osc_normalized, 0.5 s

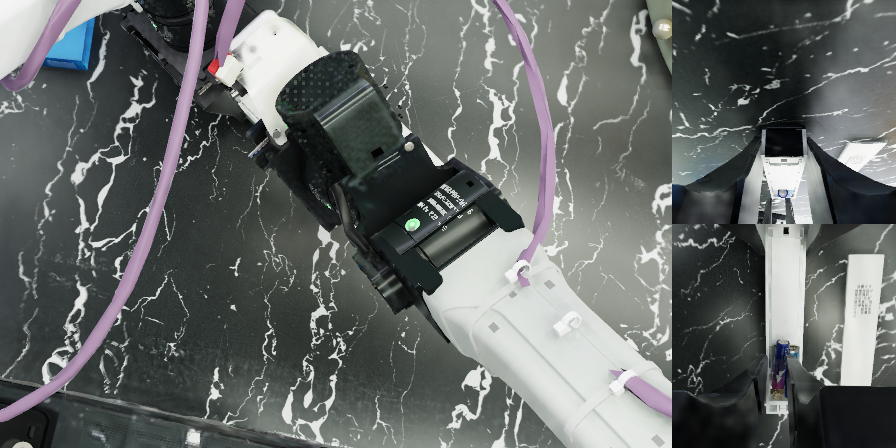R 284 41 49, 34 51 -79, 84 -54 1, 16. L 338 115 15, -7 -11 -99, 84 -55 0, 28. Camera 143 -9 767, 13 3 -99, 22 -98 0

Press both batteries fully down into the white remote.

[0.022, 0.046, -0.022, 0.178, -0.116, -0.018, 0.43, 0.000, 0.001, 0.000, 0.000, 0.000, 0.000, 0.60]
